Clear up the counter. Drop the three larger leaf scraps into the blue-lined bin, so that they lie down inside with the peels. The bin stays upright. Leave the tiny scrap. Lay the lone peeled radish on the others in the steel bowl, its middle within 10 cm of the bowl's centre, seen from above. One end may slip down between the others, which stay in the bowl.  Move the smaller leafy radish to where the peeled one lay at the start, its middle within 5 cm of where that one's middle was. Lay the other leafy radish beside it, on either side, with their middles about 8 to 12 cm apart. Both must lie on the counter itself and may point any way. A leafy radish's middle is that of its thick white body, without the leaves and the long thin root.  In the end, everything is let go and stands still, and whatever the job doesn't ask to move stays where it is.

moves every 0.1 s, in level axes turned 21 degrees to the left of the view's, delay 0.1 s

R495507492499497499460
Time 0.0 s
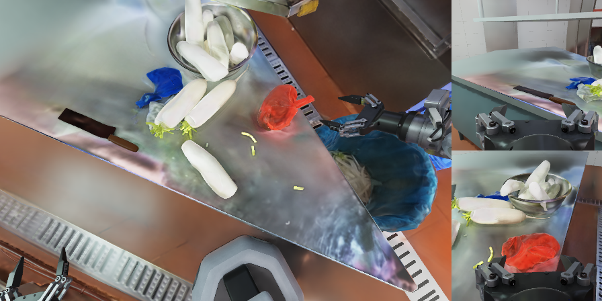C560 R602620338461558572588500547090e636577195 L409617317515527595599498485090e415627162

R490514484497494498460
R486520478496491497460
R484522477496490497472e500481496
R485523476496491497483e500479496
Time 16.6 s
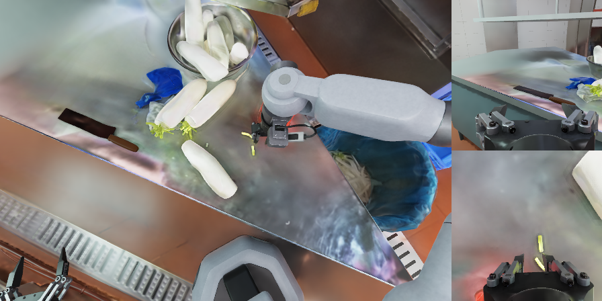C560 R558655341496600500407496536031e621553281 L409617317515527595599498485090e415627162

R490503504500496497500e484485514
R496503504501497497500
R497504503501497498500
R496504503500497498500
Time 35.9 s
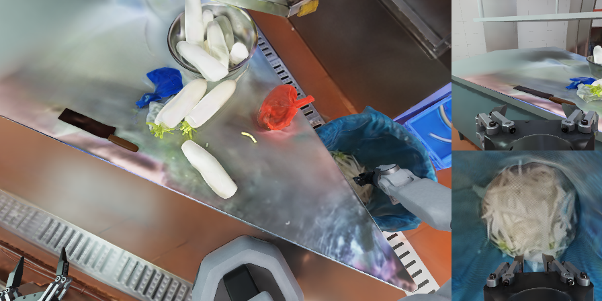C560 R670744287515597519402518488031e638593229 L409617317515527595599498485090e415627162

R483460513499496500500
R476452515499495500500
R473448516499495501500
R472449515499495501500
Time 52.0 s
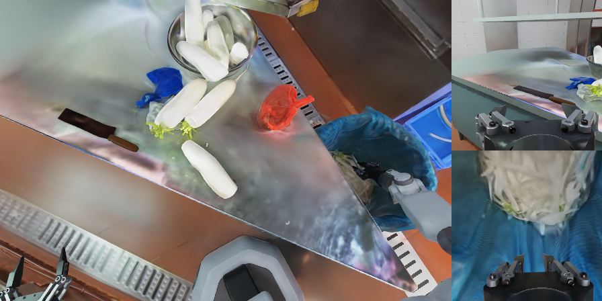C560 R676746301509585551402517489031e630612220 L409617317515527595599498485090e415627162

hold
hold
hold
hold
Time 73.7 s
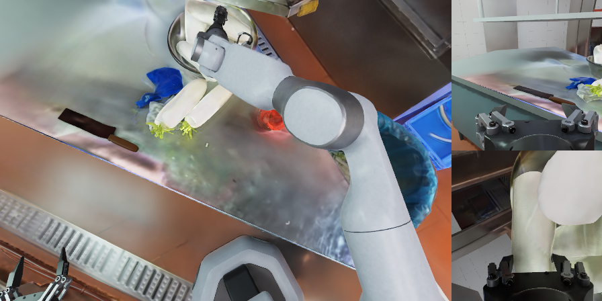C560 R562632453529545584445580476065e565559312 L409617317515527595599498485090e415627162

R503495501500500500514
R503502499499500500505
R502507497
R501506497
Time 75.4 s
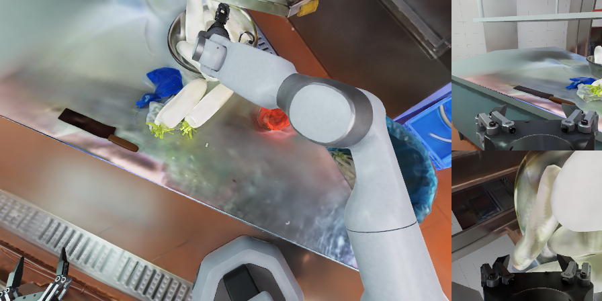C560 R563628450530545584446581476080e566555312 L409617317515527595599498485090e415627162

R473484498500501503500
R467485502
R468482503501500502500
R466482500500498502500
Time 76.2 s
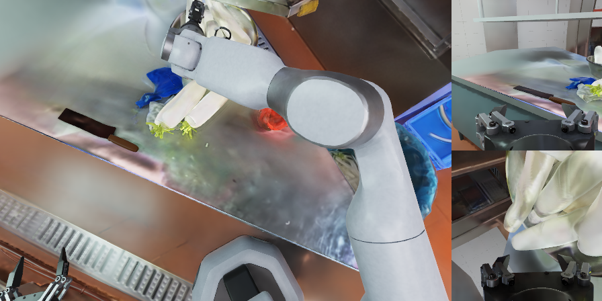C560 R538619445521551583446577466080e562544310 L409617317515527595599498485090e415627162

R470498482493485498500
R471498481493485498500
R472500479492485497500
R473499477492484496500
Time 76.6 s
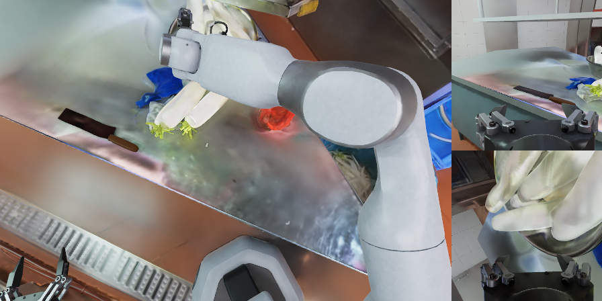C560 R526620437505561579458573446080e564536307 L409617317515527595599498485090e415627162

R477500475492485495500
R483502472491486493500
R486503470490486491500
R491503468490486490500
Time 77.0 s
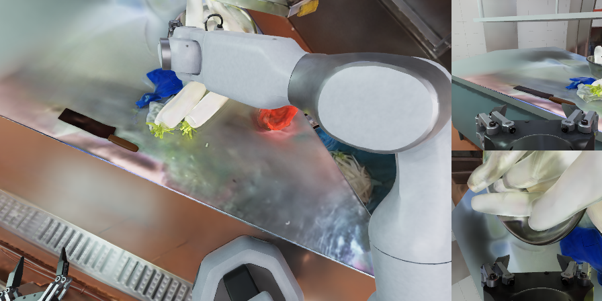C560 R518622426495572570478567429080e564528303 L409617317515527595599498485090e415627162

R496504468491487490500e502484491
R504505468491489488500e504486491
R507507467491490488500
R510505469492492488500
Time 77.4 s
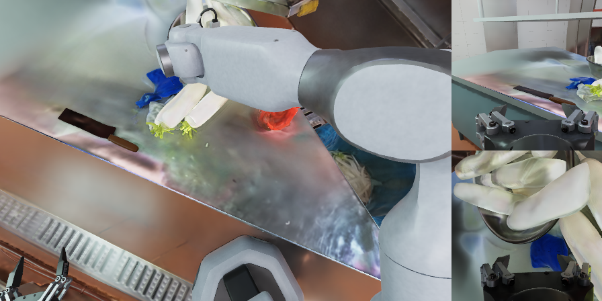C560 R519625412498581558501558419080e563522300 L409617317515527595599498485090e415627162

R512506469493492488500
R512507469493492488500e502489492
R514508468492492488500e503492494
R512510469492492489500
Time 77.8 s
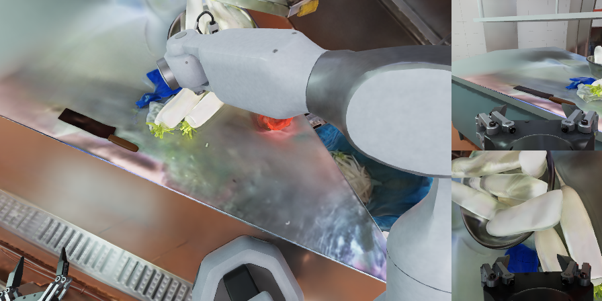C560 R525629399507587548520546414080e562517297 L409617317515527595599498485090e415627162

R511511472493492489500
R506508483496495493500
R505510487496496495500e509506503
R506512487496495495500e512508505
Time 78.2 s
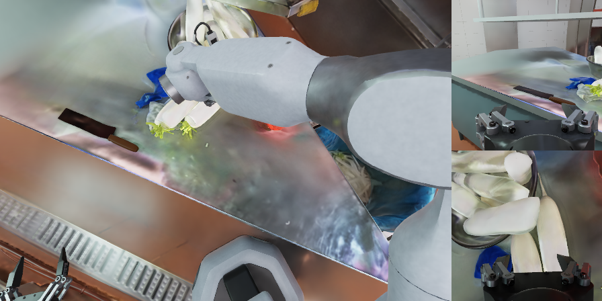C560 R529632391514589543532537413080e561516296 L409617317515527595599498485090e415627162

R501512488496497497500
R499511491497497498500
R500511495498497498500e507509505
R502511495498497498500e510510506
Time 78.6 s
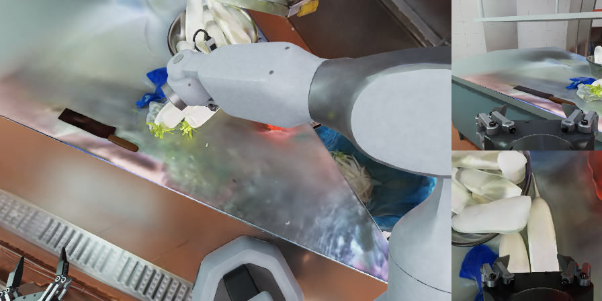C560 R531637388516590540537532413080e563518297 L409617317515527595599498485090e415627162

R499510495498498499500
R498507497
R499507497498498499500
R499505498e508508504
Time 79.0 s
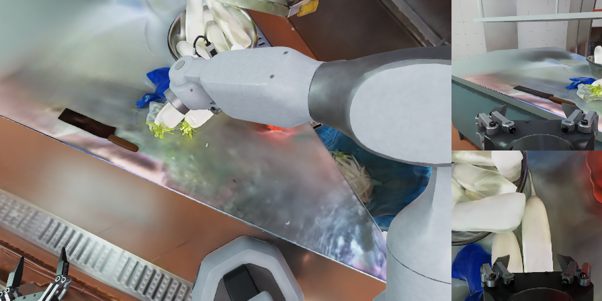C560 R531641386517591538539529413080e565521299 L409617317515527595599498485090e415627162

R499505499e510509504
R498506499
R499505499499499500500
R499502499
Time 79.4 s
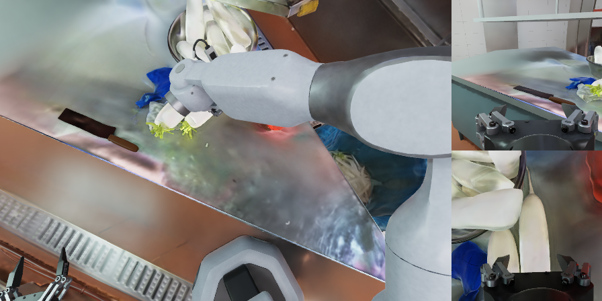C560 R531643386517591537540528413080e567523300 L409617317515527595599498485090e415627162

hold
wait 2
R503510504
R506521508
R508527509
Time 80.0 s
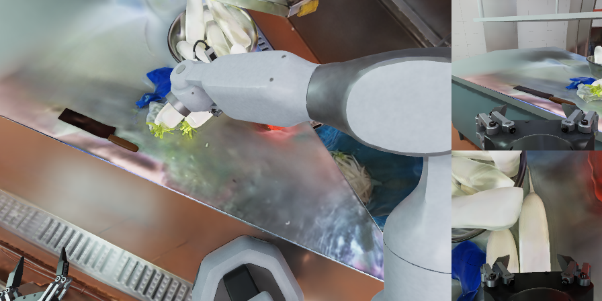C560 R532647387517592537541528413080e567526302 L409617317515527595599498485090e415627162

R507524509
R504515507
R503513505e506514506
R502512506e506515506
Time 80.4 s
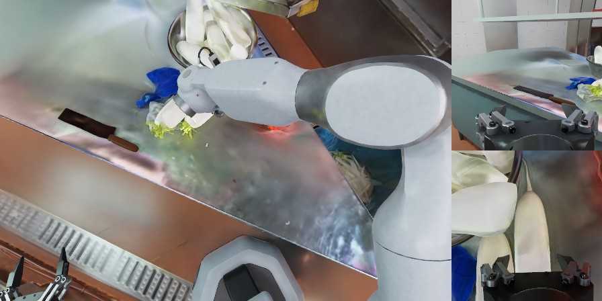C560 R534654390517591537541528413080e567532305 L409617317515527595599498485090e415627162

R502512504
R501508504
R500506504
R500507503
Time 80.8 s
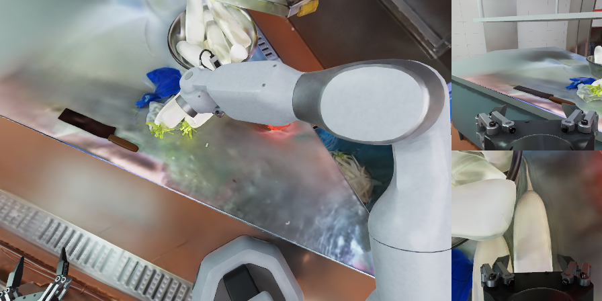C560 R535659391517592536540527413080e568536306 L409617317515527595599498485090e415627162

R500505503e505509503
R500505503e506510503
R500506503
R501505502
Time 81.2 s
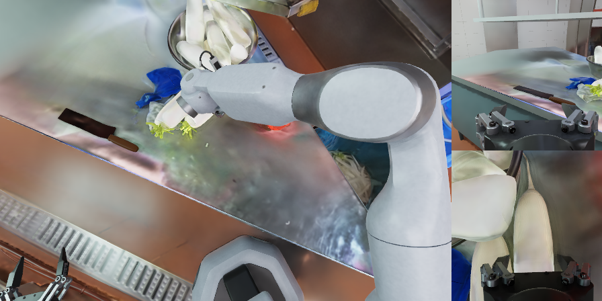C560 R535661392517592536541527413080e569538307 L409617317515527595599498485090e415627162

R500502501500500500460
R499500501501500500460
R499500501501500500460
R500500500500500500460
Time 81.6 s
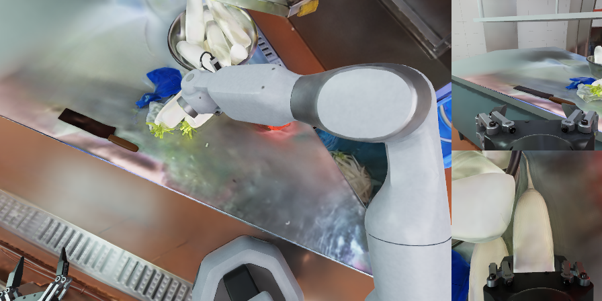C560 R535661393517591537540528413062e569539307 L409617317515527595599498485090e415627162

R500500500500500500460
R499500500500500500460
R500500500
R500500500
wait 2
R499489494499504500490
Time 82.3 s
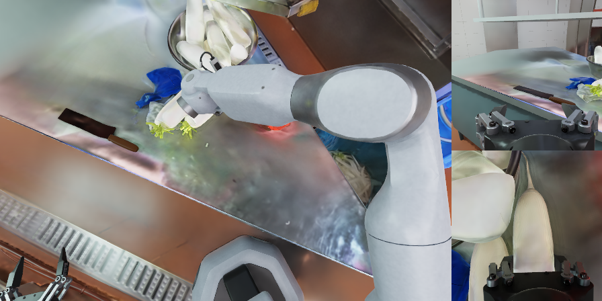C560 R535661393517591537540527413063e569538307 L409617317515527595599498485090e415627162

R498477488498508500490
R493472481498504500490
R489471480
R489482471499496500490
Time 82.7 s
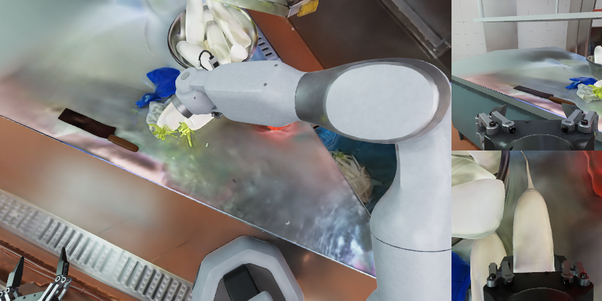C560 R534654384520593532535524410063e570533305 L409617317515527595599498485090e415627162

R488489469499492499490
R487492469500489499490
R487493470500488500490
R487495469500487500490e503481488
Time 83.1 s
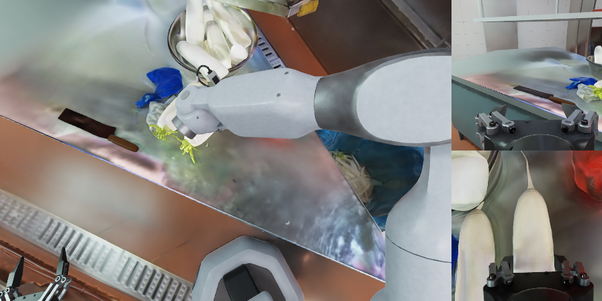C560 R529653371516593533548521415063e572526301 L409617317515527595599498485090e415627162

R487496470501487500490e501481488
R488496468501487500490
R488497468501487500490
R488498468502488501490
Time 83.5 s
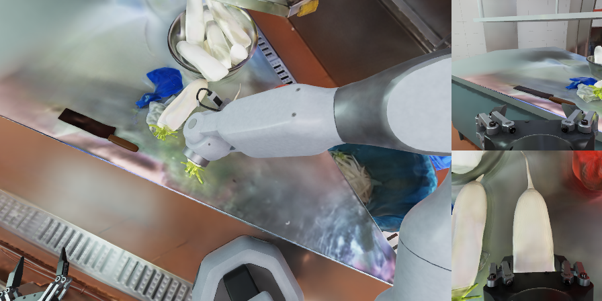C560 R524653357510593535563522425063e574521297 L409617317515527595599498485090e415627162

R488499469503488502490
R493498482502493501490
R495500485502494501490e499492495
R494501486503493502490e498492495
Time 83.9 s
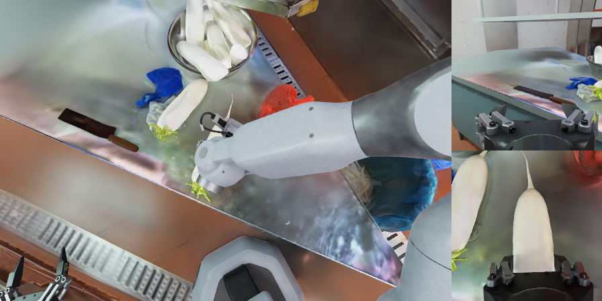C560 R520654348503592539571526435063e576519295 L409617317515527595599498485090e415627162

R495502485501495501490
R497504490501497500490
R496504495502497501490
R498506494501497501490
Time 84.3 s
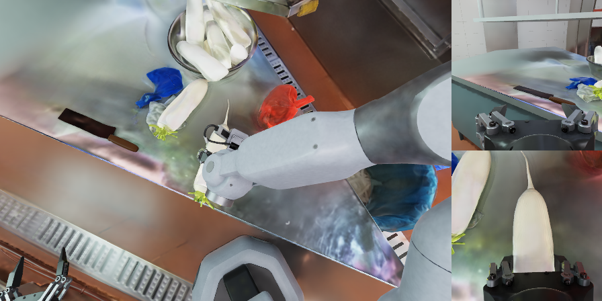C560 R518656342499592540575527440063e575518295 L409617317515527595599498485090e415627162

R500506496e494499501
R500505499e492499501
R499504499
R499502500
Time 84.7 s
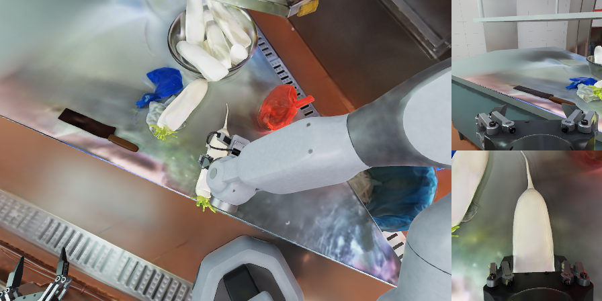C560 R518659340498592540576527441063e574518296 L409617317515527595599498485090e415627162

R500503500
R500504500
R500504500
R499501501501500500515
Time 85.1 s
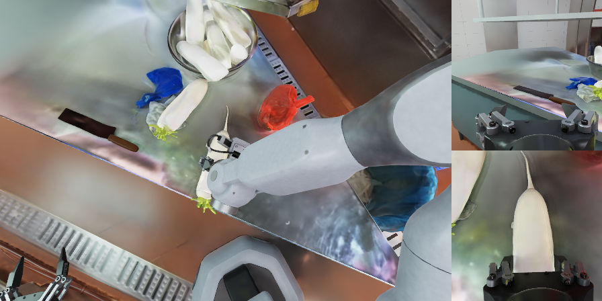C560 R518661339498592540576527440063e573520297 L409617317515527595599498485090e415627162

R499499502501500500515
R499499502501500500513
hold
hold
